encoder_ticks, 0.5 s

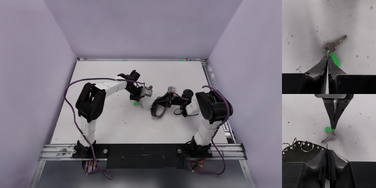R joints 8 108 27 74 -72 -6, 294 -98 91, 16 99 -4, 99 -16 -1, 2. L joints -33 119 87 -43 31 60, 330 21 45, -10 -54 -84, -99 14 2, 3. Camera -110 11 854, 52 -1 -86, -1 -100 0
2142,3280,2352,2894,1226,1976,2,1673,3404,3041,1558,2398,2734,3

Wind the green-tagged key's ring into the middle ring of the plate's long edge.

2142,3280,2352,2894,1226,1976,0,1729,3325,3020,1523,2525,2777,0
